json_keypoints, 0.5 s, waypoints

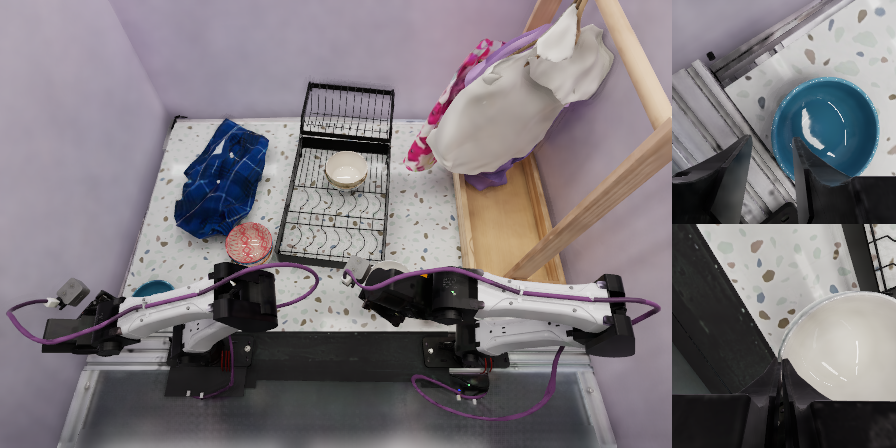R 71 -86 144, 33 47 -82, 88 -47 8, 3. L 56 494 86, 50 51 -70, 81 -57 16, 34. Camera -178 4 944, 49 0 -87, 0 -100 0
{"right": {"points": [31.5, -141.5, 242.8, 60.7, -80.1, 143.2, 81.2, -91.1, 145.1]}, "left": {"points": [-3.5, 431.8, 169.6, 78.4, 478.2, 90.3, 34.5, 508.8, 81.5]}}

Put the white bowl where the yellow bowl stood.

{"right": {"points": [165.7, -220.2, 272.1, 194.4, -161.3, 171.0, 212.1, -170.6, 172.7]}, "left": {"points": [-3.5, 431.7, 169.4, 78.7, 477.8, 90.2, 34.2, 508.9, 81.2]}}
